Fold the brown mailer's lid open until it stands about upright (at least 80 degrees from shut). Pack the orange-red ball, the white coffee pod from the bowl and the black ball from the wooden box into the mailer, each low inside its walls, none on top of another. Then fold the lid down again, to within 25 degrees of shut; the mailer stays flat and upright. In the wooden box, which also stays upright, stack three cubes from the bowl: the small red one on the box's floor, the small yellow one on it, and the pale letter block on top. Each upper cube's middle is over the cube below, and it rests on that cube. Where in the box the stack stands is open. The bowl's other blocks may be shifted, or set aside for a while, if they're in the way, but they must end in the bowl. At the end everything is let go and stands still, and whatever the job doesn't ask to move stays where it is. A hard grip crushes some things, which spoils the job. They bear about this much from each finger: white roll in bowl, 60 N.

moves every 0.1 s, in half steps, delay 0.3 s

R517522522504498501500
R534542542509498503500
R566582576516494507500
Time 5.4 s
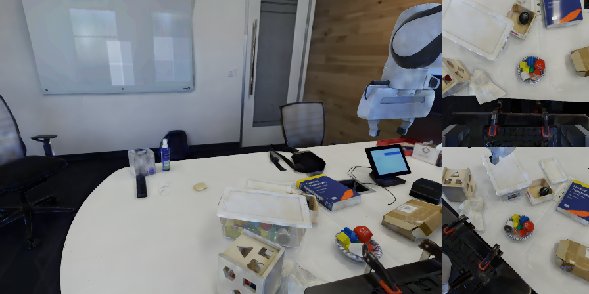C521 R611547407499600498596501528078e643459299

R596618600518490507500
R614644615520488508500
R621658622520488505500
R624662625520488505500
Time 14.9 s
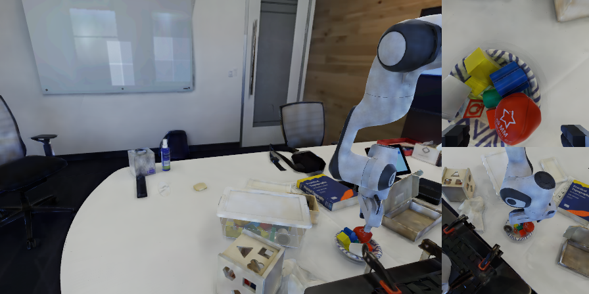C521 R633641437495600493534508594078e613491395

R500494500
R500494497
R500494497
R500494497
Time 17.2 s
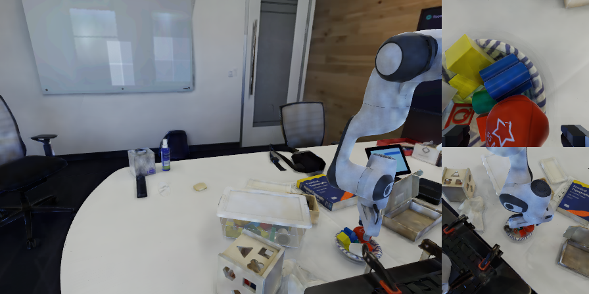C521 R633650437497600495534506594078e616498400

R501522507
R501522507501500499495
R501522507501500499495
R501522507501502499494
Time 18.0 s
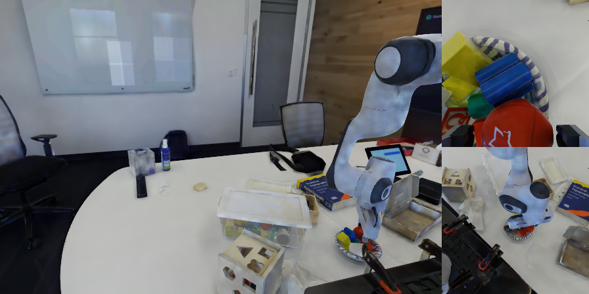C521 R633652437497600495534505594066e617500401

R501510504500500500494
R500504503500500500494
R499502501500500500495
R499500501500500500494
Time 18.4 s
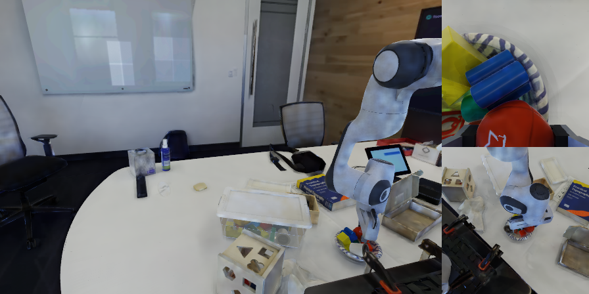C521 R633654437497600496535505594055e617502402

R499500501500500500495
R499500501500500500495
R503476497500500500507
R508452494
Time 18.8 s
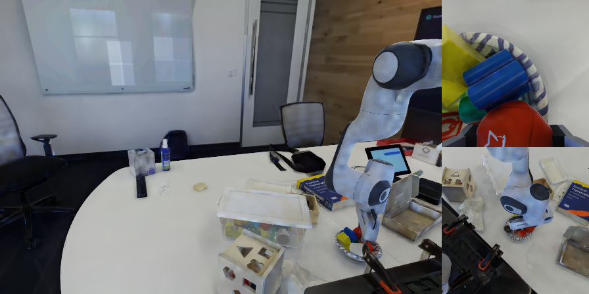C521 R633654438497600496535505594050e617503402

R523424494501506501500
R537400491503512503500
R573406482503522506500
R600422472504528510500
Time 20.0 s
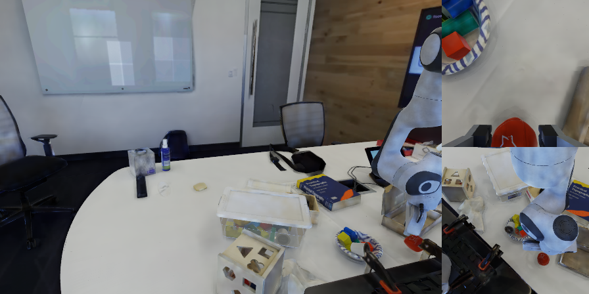C521 R672644433493600505561500580042e645493399

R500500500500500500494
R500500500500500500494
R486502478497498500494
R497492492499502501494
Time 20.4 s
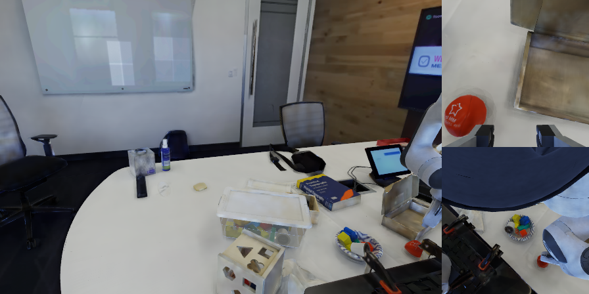C521 R692641442489598516574497567029e656494397

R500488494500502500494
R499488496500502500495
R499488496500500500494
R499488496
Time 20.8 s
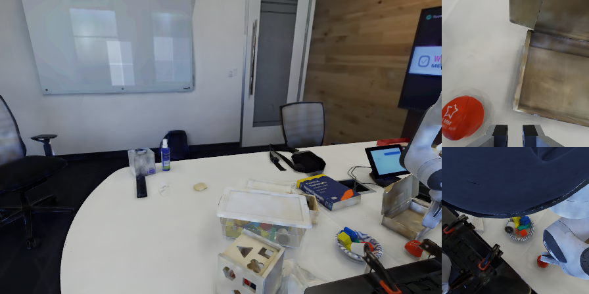C521 R691642441489598515573498568016e657495397

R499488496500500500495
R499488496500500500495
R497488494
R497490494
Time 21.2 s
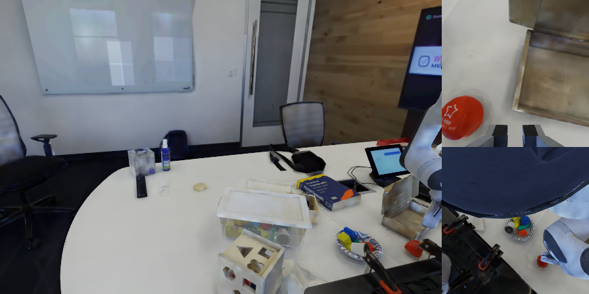C521 R691642441489598515573498568007e657495397

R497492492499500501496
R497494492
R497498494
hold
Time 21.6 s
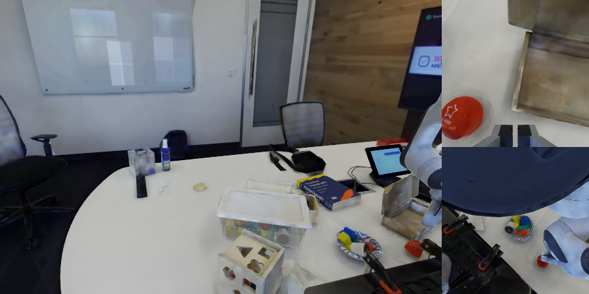C521 R691641441489598515573497568004e657495397

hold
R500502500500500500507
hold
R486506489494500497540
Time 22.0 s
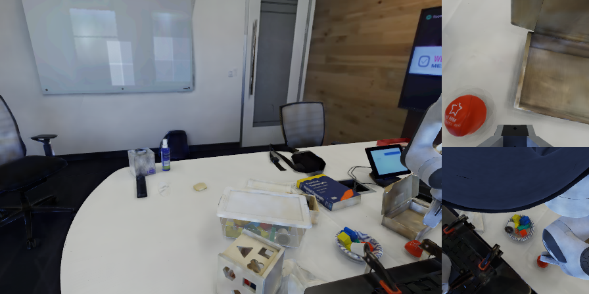C521 R691641440489598515573498568000e657494397

R470512476489498492540
R444522454480496486540
R424528437473496479540
R423530436473496479530
R432530441477496480513
R464522465486496483500
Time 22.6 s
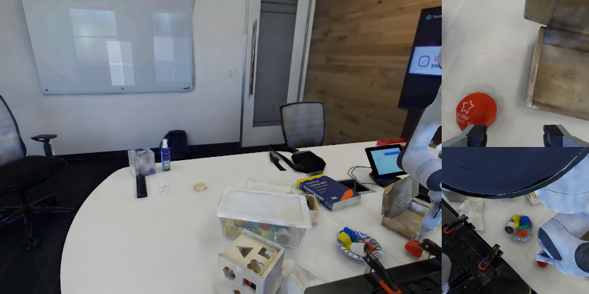C521 R688642437490599512573499569048e655494397

R496514484491498489500
R514510497496500493500
R518508501497502494500
R511510503
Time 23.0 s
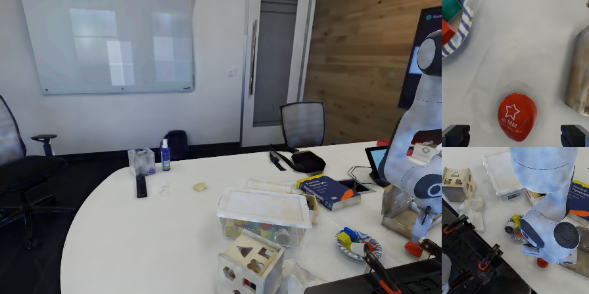C521 R675645428497600500571502571078e643494400

R504512504
R501512504
R501512504
R500512503
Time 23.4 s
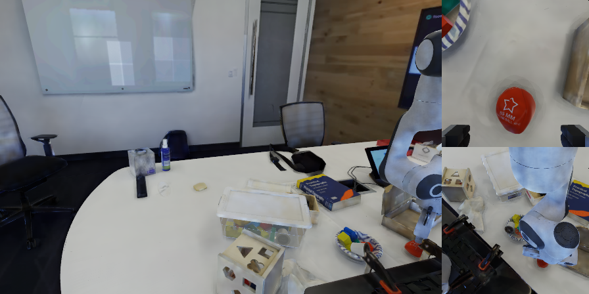C521 R677644427499600499571501571078e642494400

R501512504
R501510504
R503506506
R504502504
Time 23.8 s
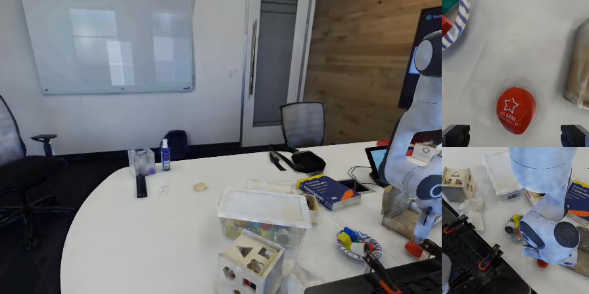C521 R677645427499600498571502570078e642495400

R504500504
hold
hold
hold
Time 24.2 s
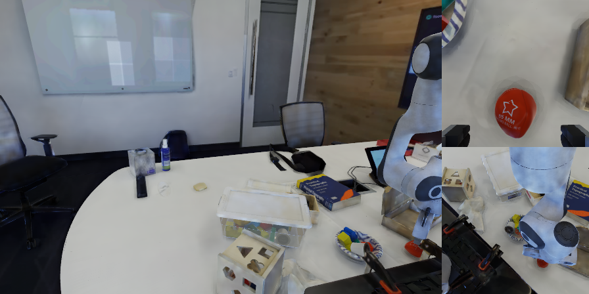C521 R677646428500600498571502570078e641496401

hold
R500522503
R501546507
R501562507
R500570506
R501568504
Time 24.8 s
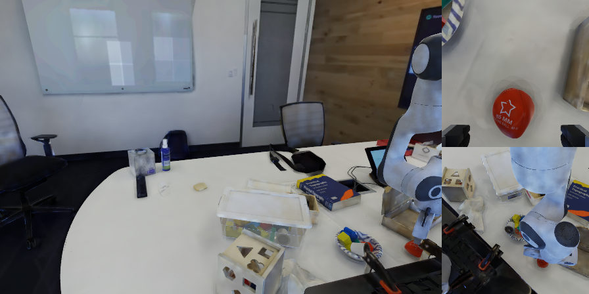C521 R677647428500600498571501570078e641497402

R503560503
R504546504e544542509
R503534506507500501500e541532504
R501520504507498501500
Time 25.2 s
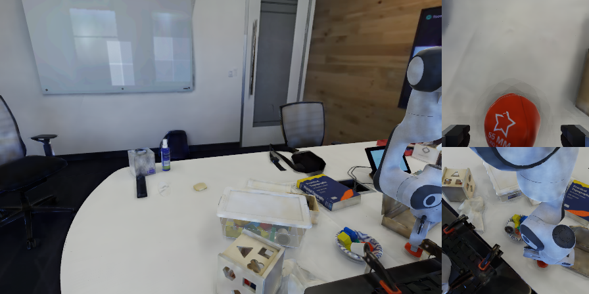C521 R677654428501600496571502571078e643504404

R499510504506498503500
R497504503
R496500501
R496500501504498501495
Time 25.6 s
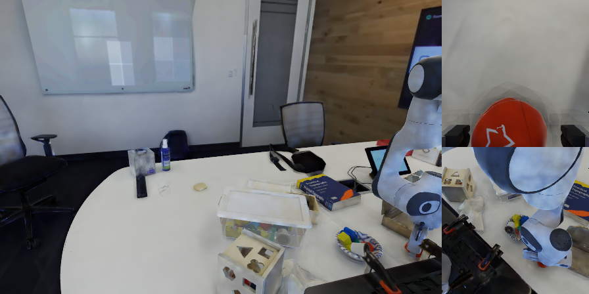C521 R678660428502600497571501570078e646509406

R499498501504500501495
R499500501503500503494
R499500501503500503494
R499500501503500503495e521498496
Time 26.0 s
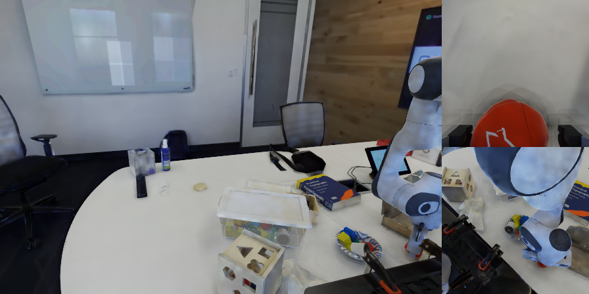C521 R677661428502600497571501570073e646510406

R499500501503498503494e521498496
R501498501503498503494
R501498501501498501494
R501496501500498500494
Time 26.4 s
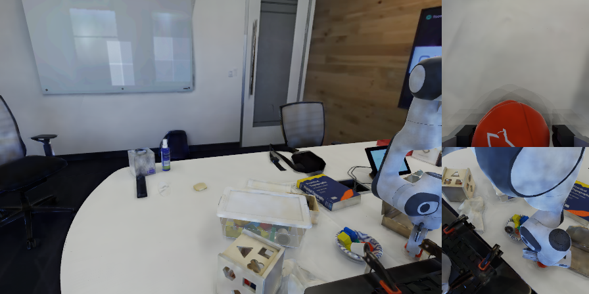C521 R677661428501600498572501570061e647510406

R499496501500498500495
R496496501500498500494
R496496501500498500494
R497496500500500500495
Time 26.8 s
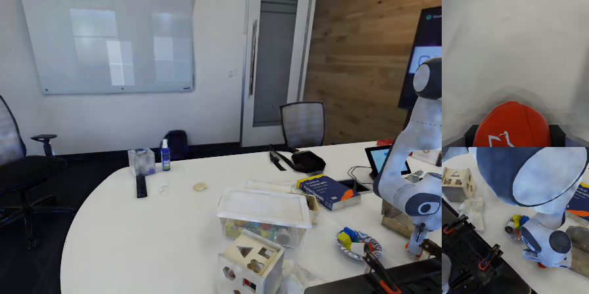C521 R678661428500600498571501570051e649510405

R497496500500500500494
R497496500500500500495
R497496500500500500495
R496472496500500500507
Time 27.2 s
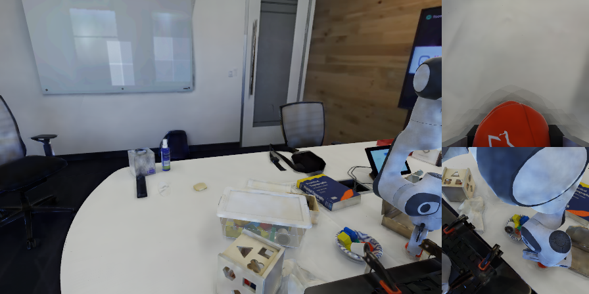C521 R677661428500600499571501570048e649510405

R494448492
R499420496503504503500
R504400501506508506500
R530410535510514510500
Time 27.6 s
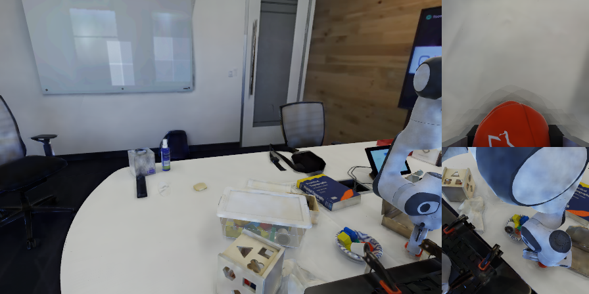C521 R677660428500600499571500570048e649508405

R550428563513520515500
R573448594516524518500
R586466615517524520500
R592480621517524520500
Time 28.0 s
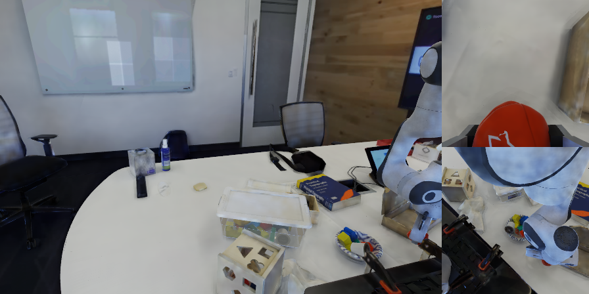C521 R680649433499600504573498569048e649500402

R592490621516524518500
R582520602510518515500
R570548586504514513500e545582522
R539552543499508507500
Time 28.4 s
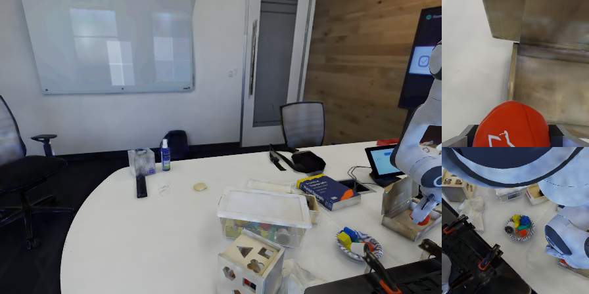C521 R691641450492598516580497560048e652498400

R513544507496506504500
R497532494494504503500
R496518496496504504500
R500512500
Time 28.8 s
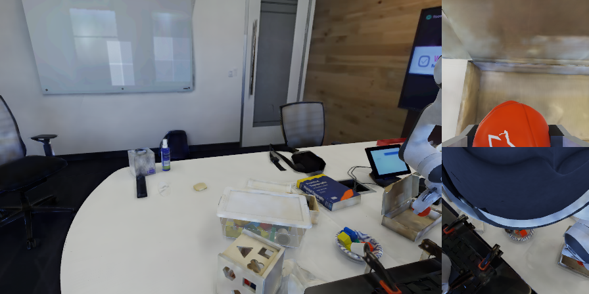C521 R700641461488597522583498556048e657502401

R503510500
R503510500
R503510500
R503510500
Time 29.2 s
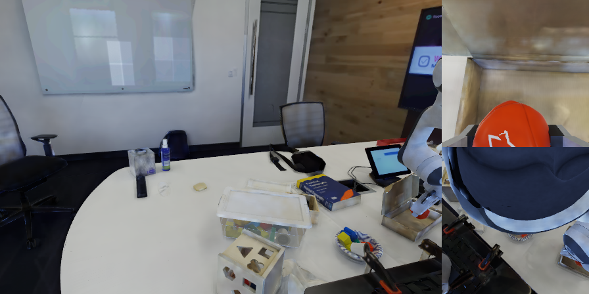C521 R699644460487597521583499556048e658504401

R503508500
R503506500
R501504501
hold
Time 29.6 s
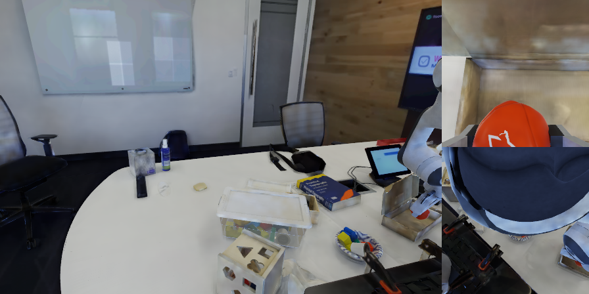C521 R699644460487597520584500554048e658505401

hold
hold
hold
hold
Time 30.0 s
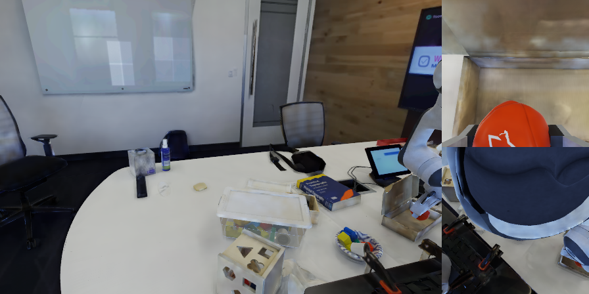C521 R700645460487597520584501554048e659506402

hold
R500522500
R501544501
R500566497501502499500
R500580494
R504574496
R507564501
R509540506504500496514
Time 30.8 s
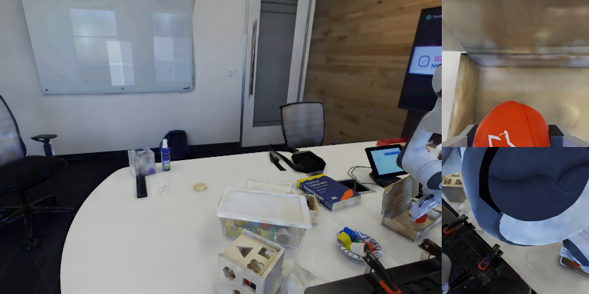C521 R699650460485597519584502554048e660509402

R510520507506500494513
R509508508506500494507
R507500507506498494500
R506500503504498496500
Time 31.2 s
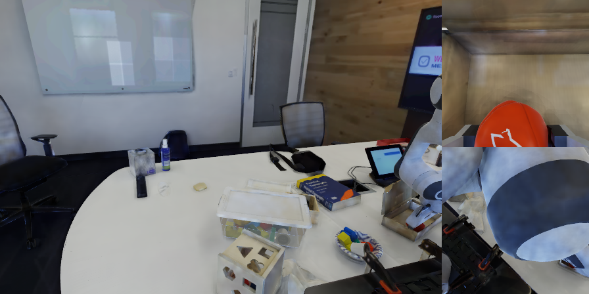C521 R698659459485597518585503553054e662516404

R504502501504498496500
R503502500
hold
R494468489
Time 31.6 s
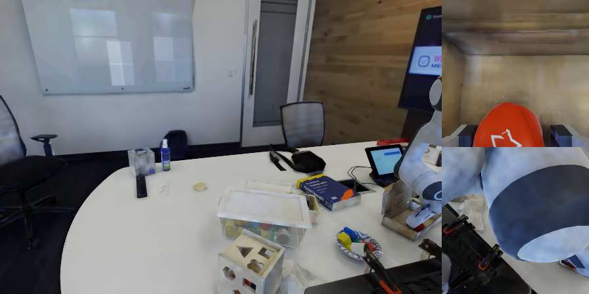C521 R699659460486597519585502553060e662517404

R487436479
R487382479
R484336479
R484302479
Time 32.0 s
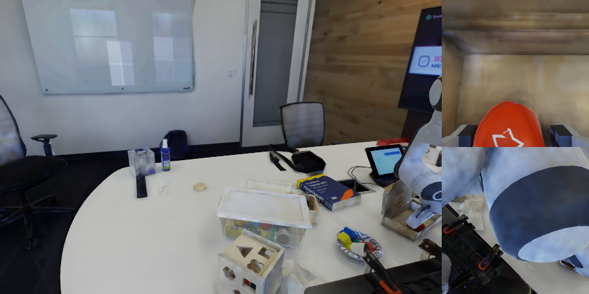C521 R700659460487597521585500553060e662516404

R479288473
R471294466492486503500
R466304461490474502500
R450340462490454499518e455370414
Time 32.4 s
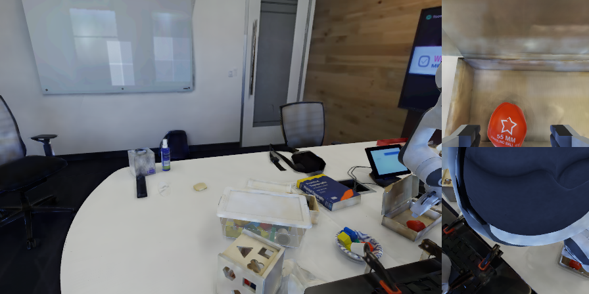C521 R701641462489597524584496554060e659503400

R435370467490440496518e462394421
R412420481491430494508
R395456495493422493500
R371498511491418492500
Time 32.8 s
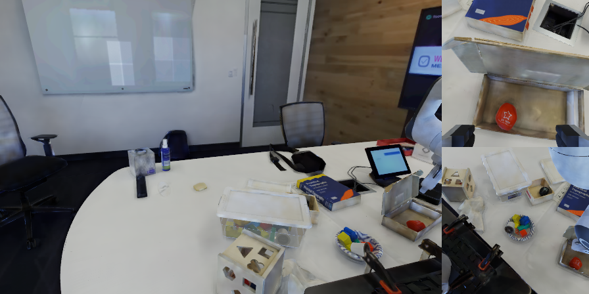C521 R699614463488597522573493568074e652484391

R357526520493416490500
R350542521493416490500
R353552524493416487500
R360558528496418484500
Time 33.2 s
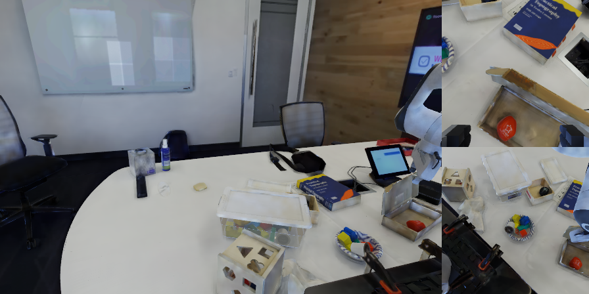C521 R685608467485597517541491591076e648479388

R365560535497418483500
R366560539498418484500
R369560542498416484500
R369560545498416484500
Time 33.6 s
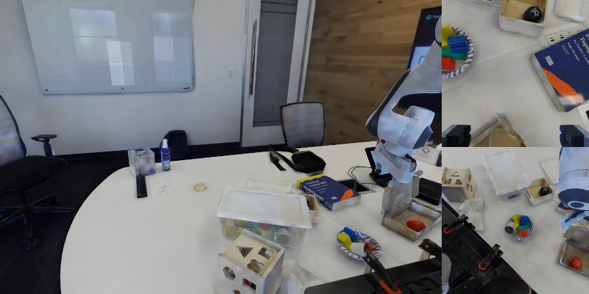C521 R661614472484598509499490600076e641482391

R370562546498416484500
R369562548500418483500e452568540
R369564548500418483500e451574539
R370564549498418484500
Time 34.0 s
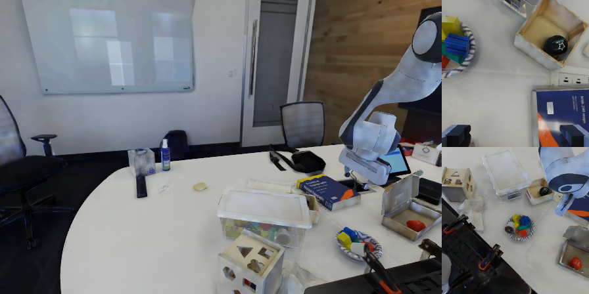C521 R638622479487599504456490589076e633489397

R372562551498416484500
R375562551497418483500
R376560552497420483500
R403566548498438484500
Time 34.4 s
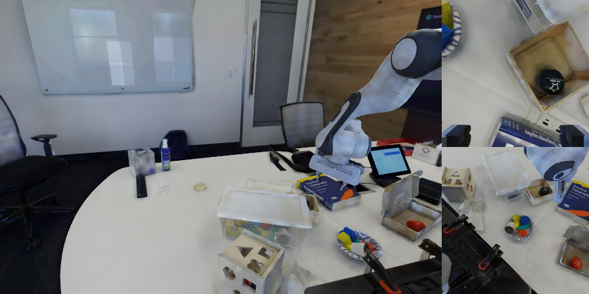C521 R616630486492600503423492563076e626498402

R428572545497454486500
R472552523497472489500
R503530503496484490500
R517510494497492492500
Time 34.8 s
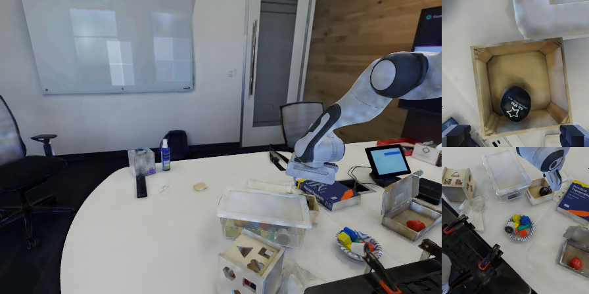C521 R596637493496600502405496530076e618510405

R517498494497496492500
R514494494497496492500
R514494494497498492500
R513494493497498492500
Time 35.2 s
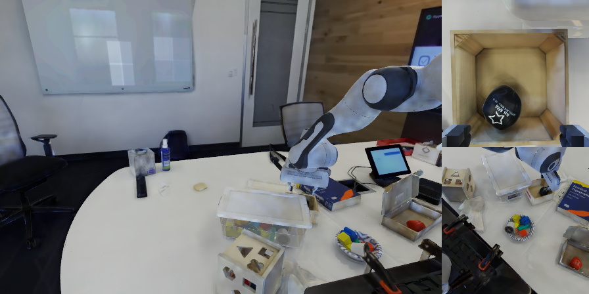C521 R593643494497600501403497522076e616517407

R513494493497498492500
R511494494497498492500
R508494494497500494500
R504492496
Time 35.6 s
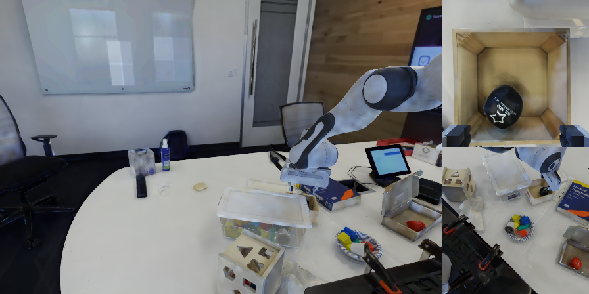C521 R594643494498600501402497521076e616517407

R501492496
R499494496
R499496496
R499500496
